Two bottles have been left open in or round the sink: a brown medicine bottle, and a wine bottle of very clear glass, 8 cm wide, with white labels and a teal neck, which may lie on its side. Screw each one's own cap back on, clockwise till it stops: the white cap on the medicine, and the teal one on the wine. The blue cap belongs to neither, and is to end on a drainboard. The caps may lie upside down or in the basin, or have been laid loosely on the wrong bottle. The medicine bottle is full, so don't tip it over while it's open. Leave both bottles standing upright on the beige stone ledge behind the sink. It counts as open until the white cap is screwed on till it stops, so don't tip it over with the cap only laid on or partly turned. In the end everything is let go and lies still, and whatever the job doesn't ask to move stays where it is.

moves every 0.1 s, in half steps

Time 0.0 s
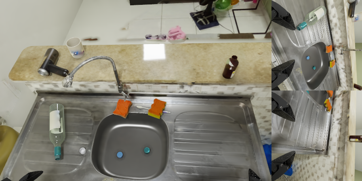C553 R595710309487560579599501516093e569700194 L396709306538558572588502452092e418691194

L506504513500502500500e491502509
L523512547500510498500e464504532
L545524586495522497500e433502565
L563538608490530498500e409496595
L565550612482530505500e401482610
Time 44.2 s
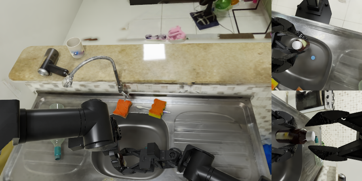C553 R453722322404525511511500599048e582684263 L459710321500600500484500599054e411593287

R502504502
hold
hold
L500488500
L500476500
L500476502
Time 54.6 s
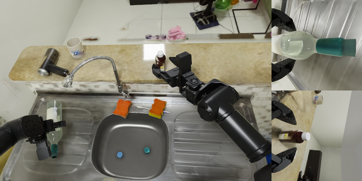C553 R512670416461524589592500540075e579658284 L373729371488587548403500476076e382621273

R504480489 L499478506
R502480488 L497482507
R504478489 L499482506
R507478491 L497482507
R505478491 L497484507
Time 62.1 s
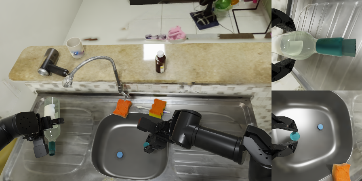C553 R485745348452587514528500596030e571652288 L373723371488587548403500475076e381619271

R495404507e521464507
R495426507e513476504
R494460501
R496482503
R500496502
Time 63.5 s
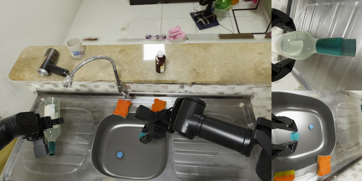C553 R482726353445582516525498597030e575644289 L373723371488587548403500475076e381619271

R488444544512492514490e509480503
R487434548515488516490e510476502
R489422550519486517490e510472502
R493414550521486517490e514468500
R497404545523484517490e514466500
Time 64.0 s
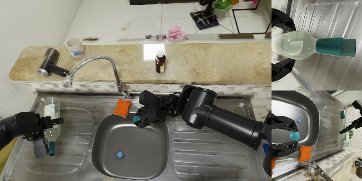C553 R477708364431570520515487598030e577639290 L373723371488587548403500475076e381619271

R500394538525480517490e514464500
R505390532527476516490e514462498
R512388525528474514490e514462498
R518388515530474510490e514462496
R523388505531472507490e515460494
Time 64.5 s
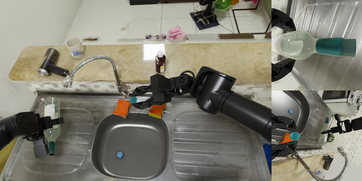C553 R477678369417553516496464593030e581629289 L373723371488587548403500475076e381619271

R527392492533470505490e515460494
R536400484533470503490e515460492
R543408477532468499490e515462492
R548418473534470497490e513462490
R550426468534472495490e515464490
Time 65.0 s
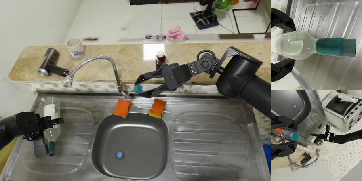C553 R486649361412547504469436570030e585618287 L373723371488587548403500475076e381619271

R553440466531472491490e512466488
R553448466531472489490e511468490
R556458467529476490490e510470488
R554466470527478490490e512472488
R552474472525482488490e510476488
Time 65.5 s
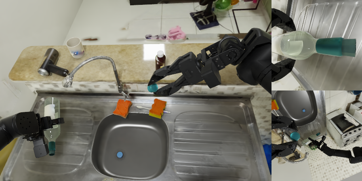C553 R499637351417555496448424540030e587611284 L373723371488587548403500475076e381619271

R547480477523484489490e510480488
R541484480519486489490e507484491
R532490487515490492490e505486493
R525492490511492494490e503490495
R518498495505496495490e502496498
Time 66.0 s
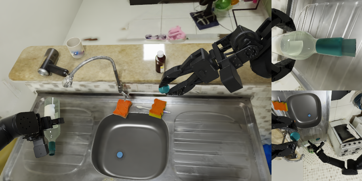C553 R507633346421562496439424523030e589607282 L373723371488587548403500475076e381619271

R508502499e502498498
hold
hold
hold
hold
L513498508504498497490e500502500
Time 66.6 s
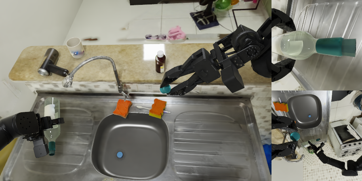C553 R508634346422562496439424523030e589607282 L373723372487586549403500475076e381619271

L553488528509494491490e503502506
L604478547513490482490e508504513
L648468557514486474490e513506518
L673462549513480466490e513508522
L683462533506476461490e515510522
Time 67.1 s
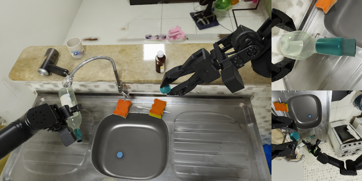C553 R508634346422562496439424523030e589607282 L403716383497582557412524460076e383621274

L679470506496474460490e516512524
L667476481488474463490e515512522
L649486457481476466490e513512520
L627494446478480473490e513512516
L596498449481486481490e510510513
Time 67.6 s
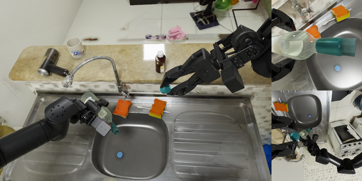C553 R508634346422562496439424523030e589607282 L439712375508589545434539435076e386623279

L562498466488494488490e505506507
L526498486495500495490e502504502
L508500497
hold
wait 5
L511488506501496496490e502500502
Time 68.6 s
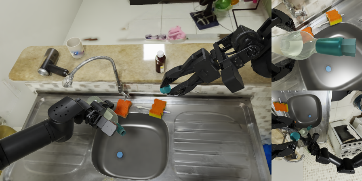C553 R508634346422562496439424523030e589607282 L444711372512590542438539432076e387624280

L537458521504488487490e509496509
L574420533507482477490e519490517
L604390535505476467490e526488526
L615376523500472462490e530486528
L618378503494474460490e532486527
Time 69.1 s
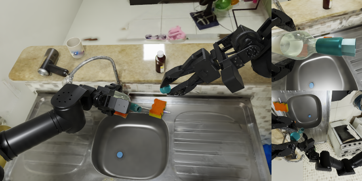C553 R508634346422562496439424523030e589607282 L464689379524585546467552421076e392622285

L611390483490478463490e532488526
L597408469487484470490e528490522
L576430466489490477490e523492519
L547458475492496487490e516496512
L521484489497500494490e507498505
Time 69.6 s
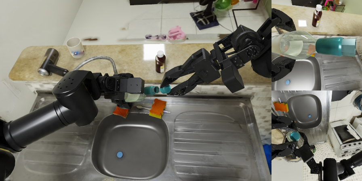C553 R508634346422562496439424523030e589607282 L481671373536583542488549414076e397620289

L507498495
L504502497
hold
hold
R494504503
R491508505
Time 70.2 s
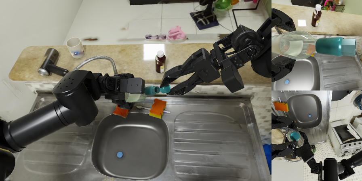C553 R508634347421562496439424523030e589607282 L482671372537583542488549414076e397620289

R489510506
R492508503
R492506503
R491508505500502498490
R489508506
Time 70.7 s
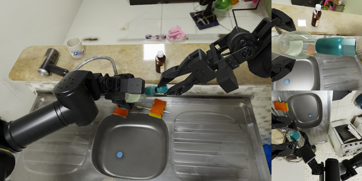C553 R506635348422562497439424524030e587608283 L482671372537583542488549414076e397620289

R490508503
R492508503
R496506503
R498504500
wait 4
R494508503
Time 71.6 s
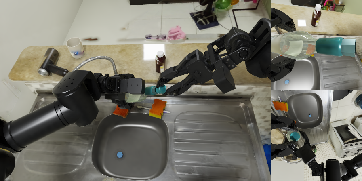C553 R504636348422562497439425524030e586608284 L482671372537583542488549414076e397620289

R489516506
R487516506
R489514508
R493506505
R493506505
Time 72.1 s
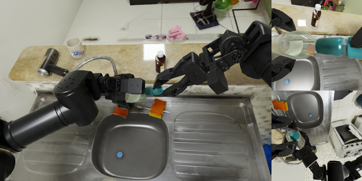C553 R502640350422563497438425524030e584609285 L482671372537583542488549414076e397620289

R493506505
R492506503
R492504503
R490506503 L502496500
R490510503 L504496499
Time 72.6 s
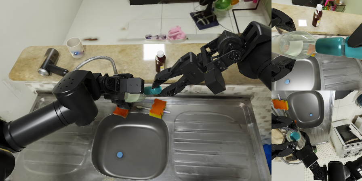C553 R501640351422562497439425523030e582610286 L481671373536583542489549413076e397620289

R492508503 L506498497
R494506501491510507490 L508496497
R494506499480520515490 L510496497
R502510498476524516490 L513494494
R502510498474524516490 L513494494
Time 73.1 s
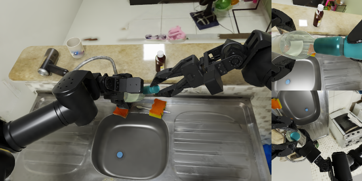C553 R499640352415552501453422541030e590609282 L481672373536583542489549413076e397620289

R502510498474524514490 L513494494
R504510497476524514490 L513494494
R504508497476524516490 L513494494
R502508498476524516490 L509496495
R502508498476524514490 L507496495
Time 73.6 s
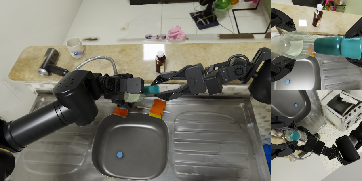C553 R499639352409539511477429566030e601608275 L481672373536583542489549413076e397620289

R502508498474524516490 L507496495
R502508498474524516490 L506496497
R502508500476524516490 L506498497
R502506500476524516490 L504498497
R502506498476524516490 L504498497
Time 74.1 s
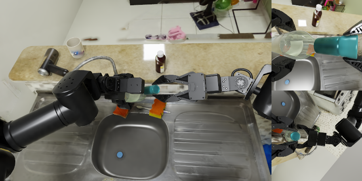C553 R500639353407528524505444583030e608608269 L482671373536583542489549414076e397620289

R502506498476524516490
R502506500476524516490
R502506500476524516490
R502506500474524516490
R502506500474524516490
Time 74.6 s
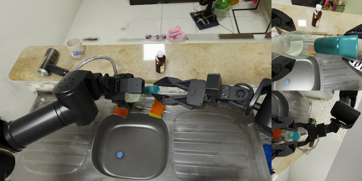C553 R500639353410520540532467589030e613609264 L482671373537583542488549414076e397620289

R500506500476524516490
R500506500476524516490
R502506498476524516490
R502506498476524516490
R500506498476524518490
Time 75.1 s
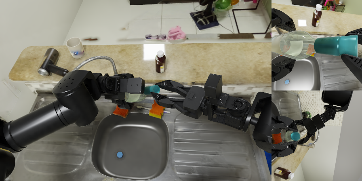C553 R501639354419516556555492583030e616609261 L482671373536583542489549413076e397620289

R500506500474524518490
R500506498474524518490
R500506498476524516490
R500506498474522516490
R500504498485512510490
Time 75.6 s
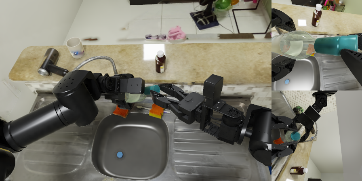C553 R501640354429518568571518569030e616610261 L482671372537583542488548413076e397620289

R498504498
R498504498
R498504498
R498504498
R498504498
R498504498
R498504498
R498504498
R498504498
R498504498
R498504498
R498504498
R500504498489510508490
R500504498478520515490
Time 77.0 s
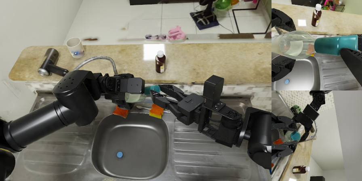C553 R501640354433518572574525563030e616611261 L482671372537583542488549413076e397620289

R498506500474524516490
R498506500476524516490
R498506498476524518490
R498506498474524518490
R498506498474522518490
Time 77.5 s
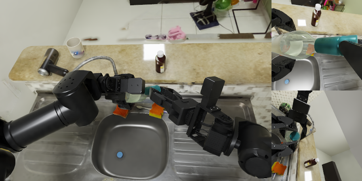C553 R502640355447525581579549537030e613611265 L482671372537583542488549413076e397620289

R497506496476522518490
R497506496476524518490
R495506497474522518490 L496500503
R495506497474522518490 L496500503
R495506495474522518490 L496500503
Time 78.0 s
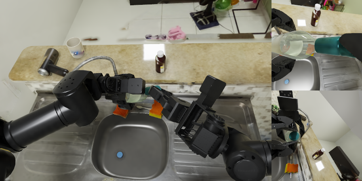C553 R503641355461536585574567506030e607611271 L483671372537583541488549413076e397620289

R495506495476522518490 L496500503
R493504495476522516490 L496500503
R493504495474522518490 L496500503
R493504495476522518490 L496500503
R493504495476522518490 L496500503
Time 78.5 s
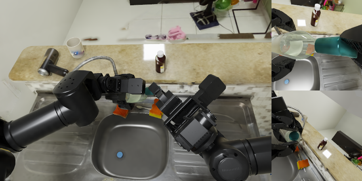C553 R503642354473549583560576475030e598612278 L483671372537583541488549414076e397620289

R493504495476522518490 L496500503
R493502495476522518490 L496500503
R493502497474522518490 L496500503
R493502497474522518490
R495502497476524518490e459514522
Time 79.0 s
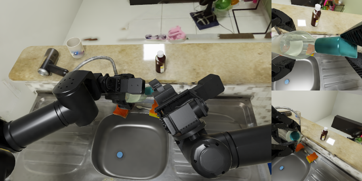C553 R503642354482563576539575447030e589612284 L483671372537583542488549414076e397620289

R495502497485514510526e476514514
R496502499495502505526
R498502498498500502522
R500498500500500502509 L501506496
L501506496
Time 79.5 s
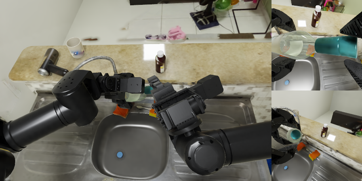C553 R503643353482566573535574442054e586613286 L482670373537583542488549414076e397620289

L501504496
L502504498
L502504498
R511484494 L502504498
R520470487
R529448479
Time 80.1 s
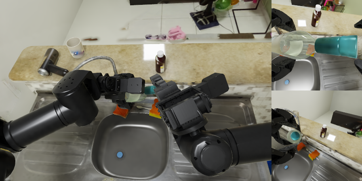C553 R505639351482566573535574442055e588612284 L482671373537583542488549414076e397620289

R534438473
R531440477
R524452482
R513474490
R504490497
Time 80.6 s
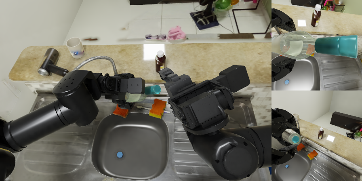C553 R511628347482565573534574443055e594607280 L482671372537583542488549414076e397620289

hold
hold
L503498504e502500502
L510492511501498496490e505500503
L518482524504494489490e509500507
L528470538510492484490e511500508
